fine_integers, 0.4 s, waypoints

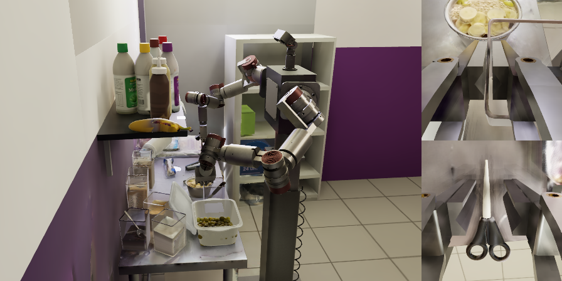R 327 -334 22, -4 -1 -100, -10 -100 1, 25. L 383 240 127, -3 -77 -63, -100 0 4, 5. Camera 515 1775 891, -10 -93 -34, -99 11 0
32682,-33373,2225,31287,-1554,-638,2520,38341,23979,12692,16960,-16725,7619,459

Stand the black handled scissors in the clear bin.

32683,-33358,1285,31285,-1538,-627,2523,38145,24082,12421,16973,-16728,7645,0
